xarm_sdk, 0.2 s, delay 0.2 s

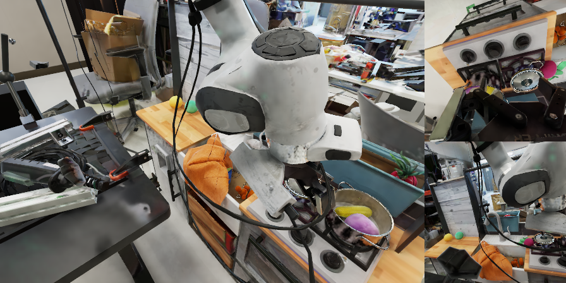R 579 -427 264, 37 -9 -93, 24 97 1, 89. Camera 238 -545 633, 50 63 -60, 79 -62 1
arm.set_servo_cartesian([579.5, -426.7, 264.4, 179.6, 22.2, 165.7])
arm.set_gripper_position(849)

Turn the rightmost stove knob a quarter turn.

arm.set_servo_cartesian([558.0, -415.8, 283.9, 180.0, 22.0, 161.3])
arm.set_gripper_position(850)
